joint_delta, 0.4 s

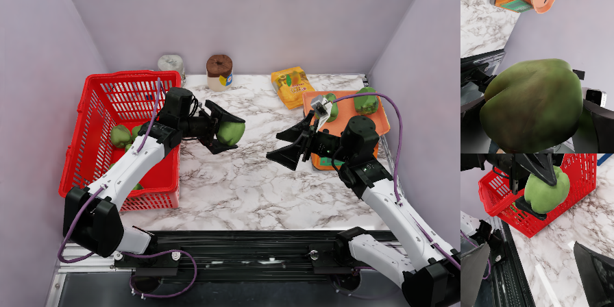R joints 18 55 44 6 -49 22, 235 -80 314, 38 92 -5, 82 -36 -44, 103. L joints -24 81 65 -20 39 -90, 292 29 279, 32 -83 -45, 52 -25 82, 75. Camera -159 45 959, 49 0 -87, 0 -100 0

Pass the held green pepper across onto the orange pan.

R513514495523516513501 L474490430689554442459
